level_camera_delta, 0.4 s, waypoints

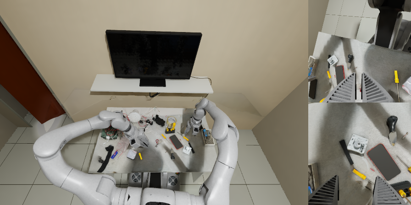R 344 1084 604, 1 100 0, -99 0 15, 74. L -16 950 436, 50 87 -4, -84 47 -28, 11. Camera 1247, 2 75 66, 100 -3 0

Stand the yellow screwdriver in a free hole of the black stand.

R500501499500500500501 L500499500500500500501
